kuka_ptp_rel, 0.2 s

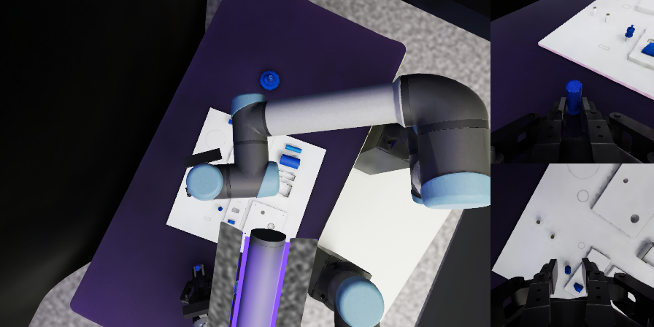R joints -153 -71 97 -115 -90 78, 463 140 167, -1 1 -100, -77 -63 0, 28. L joints -154 -60 140 -186 -140 69, 405 386 38, 50 -61 -62, -78 -63 0, 15. Camera 373 134 1343, 3 -7 -100, -91 -42 0

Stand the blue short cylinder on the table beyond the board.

L: PTP_REL {A1 -0.08, A2 0.53, A3 0.00, A4 -0.58, A5 0.04, A6 -0.13}
L: GRIP(0.0)
